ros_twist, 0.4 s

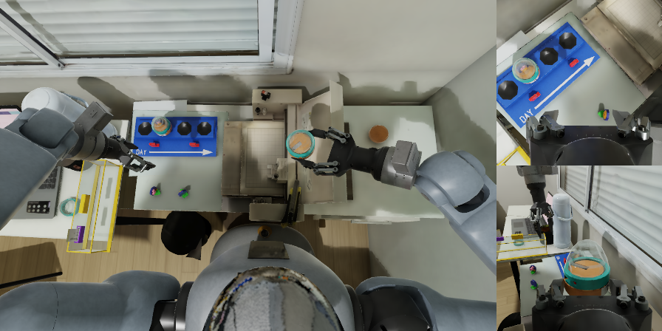R 338 -79 363, 34 82 -46, 93 -35 6, 64. L 343 341 236, 10 -23 -97, -68 -73 10, 81. Camera 145 9 1002, 22 5 -97, 1 -100 -5

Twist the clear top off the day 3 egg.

right_twist: {linear: {x: 0.014, y: 0.115, z: -0.038}, angular: {x: -0.09, y: 0.10, z: 0.23}}
right_gripper: {position: 0.023}
left_twist: {linear: {x: 0.028, y: -0.061, z: 0.016}, angular: {x: -0.05, y: 0.00, z: -0.25}}
left_gripper: {position: 0.081}
